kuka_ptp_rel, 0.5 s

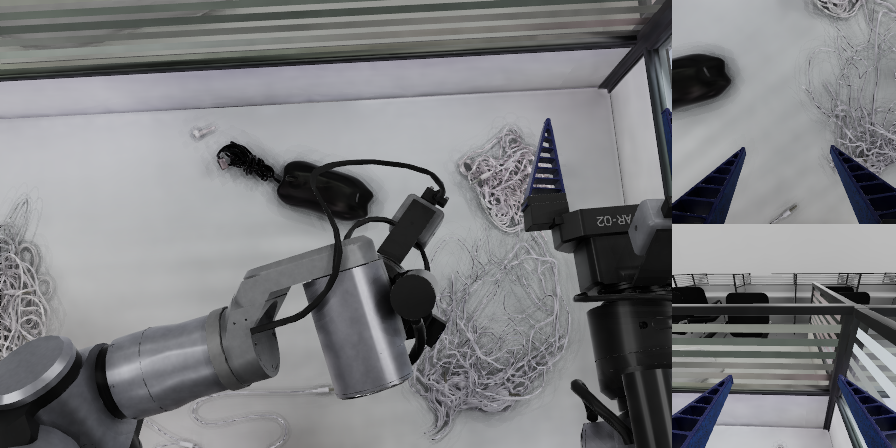R joints 22 -19 9 -147 14 29 -62, 400 -237 314, 100 3 -4, 3 -100 0, 103. L joints -46 17 -56 -105 32 94 49, 291 -47 74, 20 -19 -96, -59 -81 4, 86. Camera 191 15 1023, 19 -1 -98, -6 -100 0

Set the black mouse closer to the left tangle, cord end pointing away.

L: PTP_REL {A1 -3.41, A2 -0.17, A3 2.36, A4 6.18, A5 2.36, A6 1.84, A7 -16.72}
L: GRIP(85.5)
